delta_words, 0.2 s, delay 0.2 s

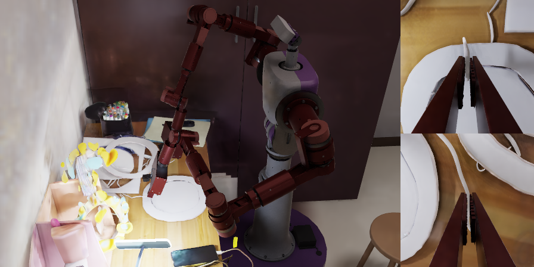R -148 1217 1562, -27 96 -7, -34 -3 94, 2. L -199 1221 1357, -34 94 0, -3 -1 100, 5. Camera 1272, 0 56 83, 100 0 0

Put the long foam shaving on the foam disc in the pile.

R up 22 tipaway 0 close 2 L right 0 close 5
